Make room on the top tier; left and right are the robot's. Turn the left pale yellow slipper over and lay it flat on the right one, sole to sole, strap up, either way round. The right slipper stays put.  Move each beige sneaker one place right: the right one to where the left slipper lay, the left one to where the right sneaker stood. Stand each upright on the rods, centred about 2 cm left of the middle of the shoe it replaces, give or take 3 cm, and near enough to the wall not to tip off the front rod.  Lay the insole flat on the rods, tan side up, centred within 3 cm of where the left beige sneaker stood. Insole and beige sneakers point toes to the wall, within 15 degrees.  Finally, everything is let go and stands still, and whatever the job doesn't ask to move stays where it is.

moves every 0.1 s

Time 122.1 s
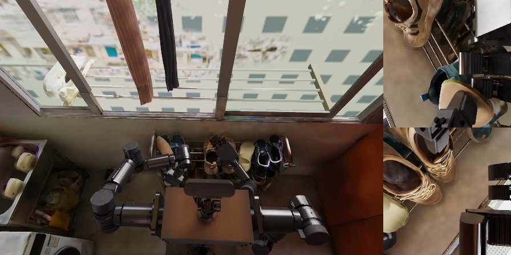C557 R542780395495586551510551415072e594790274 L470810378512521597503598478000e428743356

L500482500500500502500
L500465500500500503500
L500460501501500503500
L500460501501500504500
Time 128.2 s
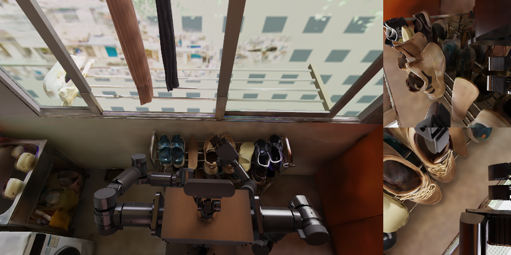C557 R542780395495586551510551415072e594790274 L491820367560507580500600491071e431760346

hold
hold
hold
hold
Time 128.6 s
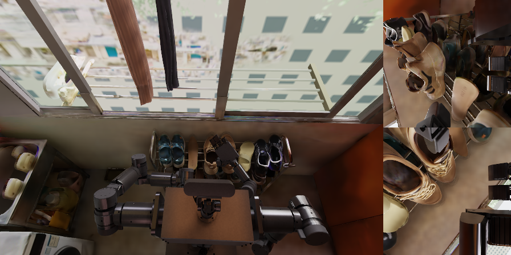C557 R542780395495586551510551415072e594790274 L490820367560507580500600491071e431760346

hold
hold
hold
hold
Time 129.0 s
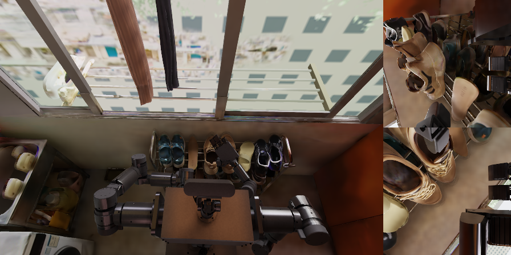C557 R542780395495586551510551415072e594790274 L490821367560507580500600491071e431760346

hold
hold
hold
hold
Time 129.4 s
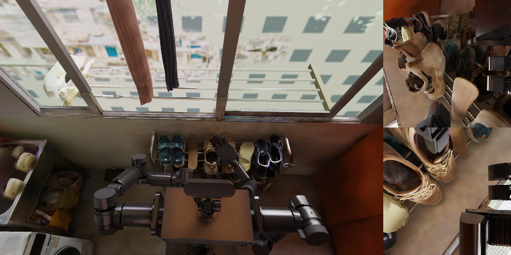C557 R542780395495586551510551415072e594790274 L490821367560507580500600491071e431760346

done
